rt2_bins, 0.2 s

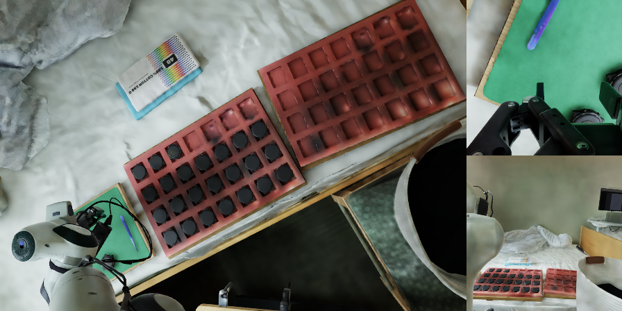R 654 -329 75, 8 -3 -100, 51 86 1, 63. Camera -6 -457 1137, 20 -8 -98, -98 -2 -20

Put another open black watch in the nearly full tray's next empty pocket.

0 148 148 127 127 126 139 75
